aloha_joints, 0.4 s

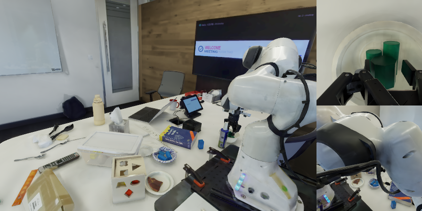R joints -73 61 12 -89 -20 148 -122, 310 -586 58, 0 0 -100, -94 34 0, 52. Camera -99 561 659, 68 -64 -34, -67 -74 3
[-1.282, 1.061, 0.205, -1.557, -0.344, 2.580, -2.130, 0.60]

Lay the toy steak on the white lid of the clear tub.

[-1.287, 1.003, 0.216, -1.602, -0.339, 2.566, -2.125, 0.60]
